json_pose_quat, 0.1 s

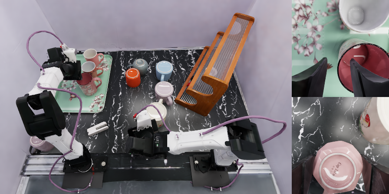R 122 36 89, 73 26 -63, 34 -94 1, 76. L 433 395 127, 64 1 -77, 0 -100 -1, 39. Camera -126 17 852, 51 0 -86, -1 -100 -1
{"right": {"position": [0.122, 0.036, 0.089], "rotation": [0.072, -0.889, -0.158, -0.423], "gripper": 0.076}, "left": {"position": [0.433, 0.395, 0.127], "rotation": [0.004, -0.940, 0.001, -0.342], "gripper": 0.039}}

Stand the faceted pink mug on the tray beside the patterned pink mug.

{"right": {"position": [0.122, 0.030, 0.098], "rotation": [0.061, -0.893, -0.159, -0.417], "gripper": 0.036}, "left": {"position": [0.418, 0.388, 0.158], "rotation": [-0.018, -0.950, -0.015, -0.311], "gripper": 0.040}}
